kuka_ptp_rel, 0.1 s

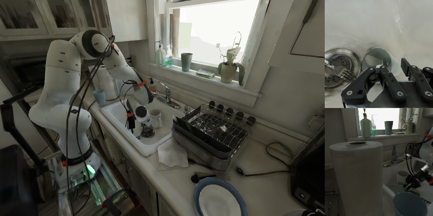R joints 29 28 -20 -140 119 135 -67, 484 151 -97, 39 59 -70, 37 60 71, 32. Camera 6 -600 576, 58 61 -54, 72 -69 -1

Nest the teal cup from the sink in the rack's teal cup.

PTP_REL {A1 0.01, A2 -0.03, A3 -0.01, A4 -0.03, A5 -0.09, A6 0.02, A7 0.02}
GRIP(32.3)
